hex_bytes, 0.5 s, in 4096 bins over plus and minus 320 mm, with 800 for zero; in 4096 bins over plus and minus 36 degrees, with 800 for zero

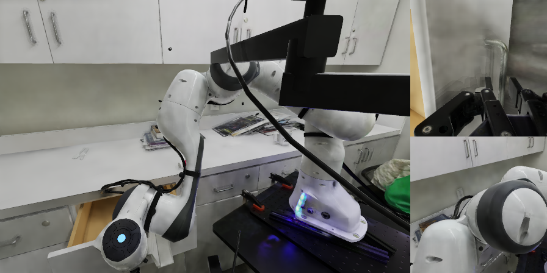R -229 587 450, -21 82 53, 31 57 -76, 26. Camera 466, 0 34 94, 100 0 0

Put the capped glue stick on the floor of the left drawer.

8DF6B45A07E67EF7EAB4B
